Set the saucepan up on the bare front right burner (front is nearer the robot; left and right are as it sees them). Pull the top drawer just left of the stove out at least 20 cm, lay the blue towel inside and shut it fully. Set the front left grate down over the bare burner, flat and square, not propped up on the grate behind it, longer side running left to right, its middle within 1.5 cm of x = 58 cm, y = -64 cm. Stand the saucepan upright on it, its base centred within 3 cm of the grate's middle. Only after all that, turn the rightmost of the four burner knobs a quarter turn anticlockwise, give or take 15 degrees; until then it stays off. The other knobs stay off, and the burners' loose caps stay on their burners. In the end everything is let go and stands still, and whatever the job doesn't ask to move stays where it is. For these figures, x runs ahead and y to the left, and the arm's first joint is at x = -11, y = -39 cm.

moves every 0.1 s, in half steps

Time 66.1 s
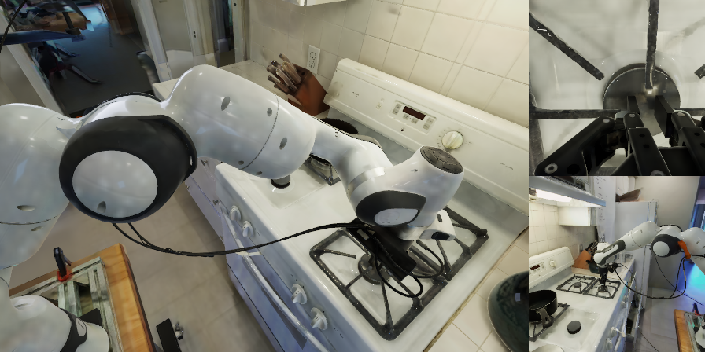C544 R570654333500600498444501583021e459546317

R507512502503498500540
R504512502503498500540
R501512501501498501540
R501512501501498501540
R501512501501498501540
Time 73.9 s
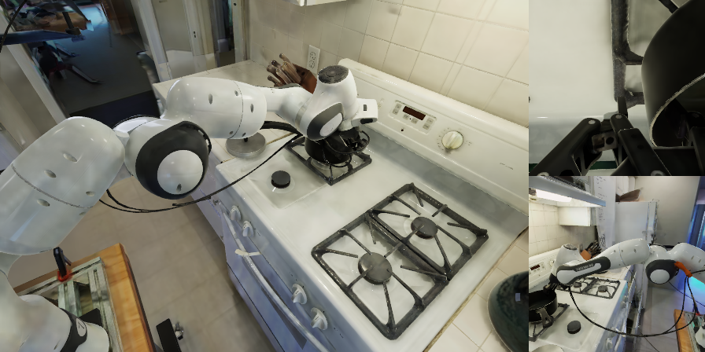C544 R575637429540587528444500583040e454568340

hold
hold
R499498499500500500460
R499498499500500500460
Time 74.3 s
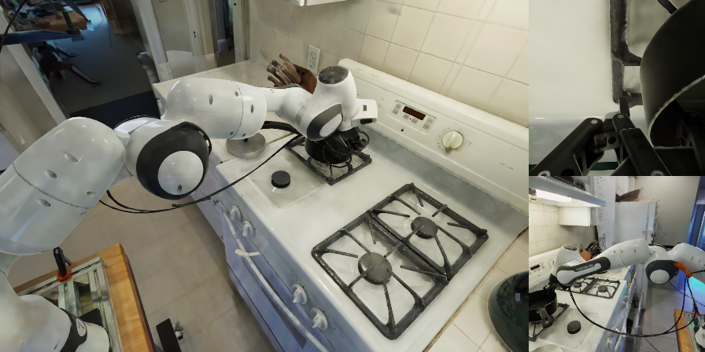C544 R574638429540587528443500582033e454568341

R500498497500502500463
R500498497500502500473
R500498497500502500481
R500498497500502500491
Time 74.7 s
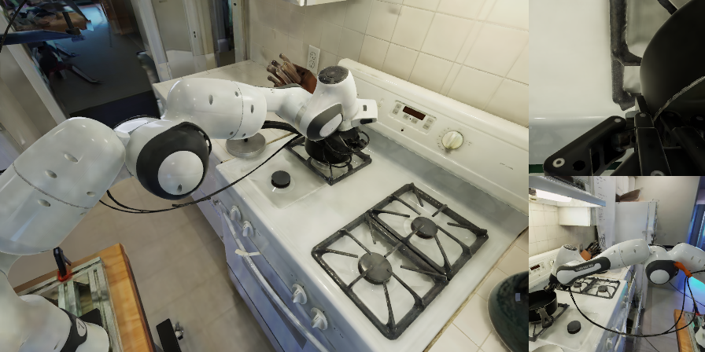C544 R574638429540587528443500582006e454568341

R500498497500502500495
R500498497500502500495
R500498497500502500495
hold
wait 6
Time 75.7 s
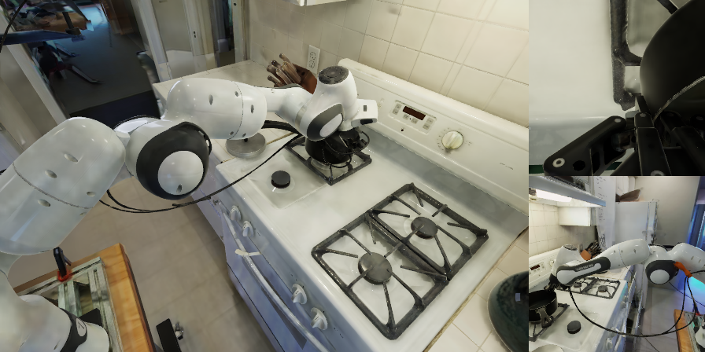C544 R575638429540587528444500583006e454568341

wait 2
R497482500
R497464500
R499430487
R498398474
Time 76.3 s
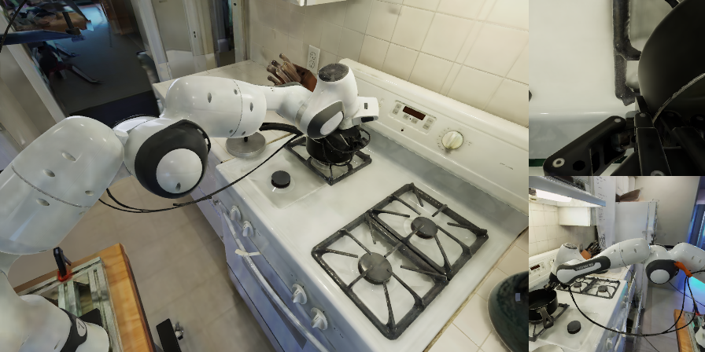C544 R576635428541587528444500583006e453566340

R498406422499504501495
R498426375500506503495
R493454339500508503495
R491472321501508501495
